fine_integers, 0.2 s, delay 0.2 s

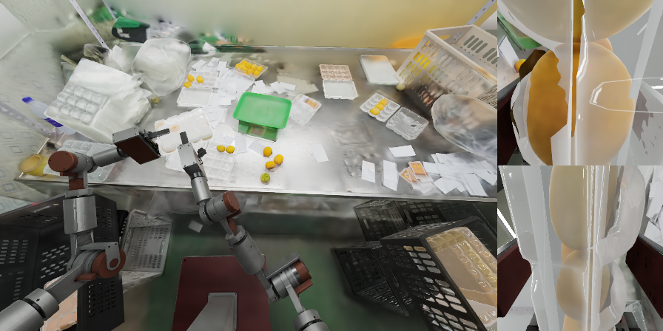R 706 56 259, 93 36 1, 1 0 -100, 60. L 729 127 255, 39 -92 0, 1 0 100, 53. Camera 333 -175 764, 46 -1 -89, -2 -100 0
70620,5575,25853,-13552,9246,-9375,6032,72932,12691,25541,15494,3228,3142,5302

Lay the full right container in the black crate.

70083,5367,26044,-13543,9242,-9381,8335,72946,12672,25729,15415,3226,3146,1248
